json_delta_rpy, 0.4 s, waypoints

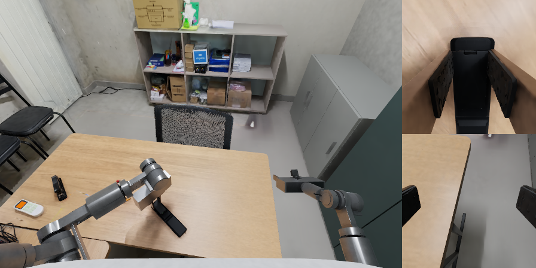R 607 -415 108, 74 2 -68, 2 -100 -1, 94. L 506 212 49, 7 9 -99, 74 -67 0, 30. Base. Camera 61 1 901, 74 0 -68, 0 -100 0

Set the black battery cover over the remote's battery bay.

{"right": {"position": {"x": -0.1, "y": -0.1, "z": -0.1}, "rotation": {"roll": 0.0, "pitch": -0.1, "yaw": 0.1}}, "left": {"position": {"x": -0.2, "y": -4.6, "z": -1.7}, "rotation": {"roll": -0.2, "pitch": -0.1, "yaw": -0.1}, "grip": 0.21}}
